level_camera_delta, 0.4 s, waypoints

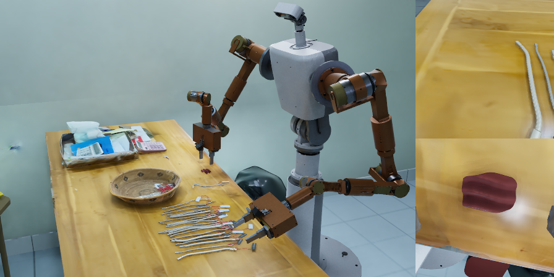R -7 807 1945, -1 100 -1, -58 0 81, 71. L 111 771 1267, -86 38 -33, -37 -3 93, 84. Camera 874, 0 34 94, 100 0 0

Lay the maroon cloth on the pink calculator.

R500518508501499499499 L500500500500500500500
